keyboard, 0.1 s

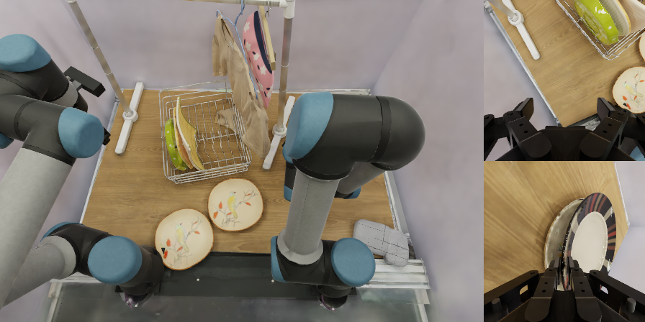R 275 922 553, 45 74 49, 53 -67 53, 10. L -407 624 422, -5 100 8, 85 9 -51, 85. Camera 981, -1 88 47, 100 1 0

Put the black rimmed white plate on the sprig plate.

R> a1 f3 x10
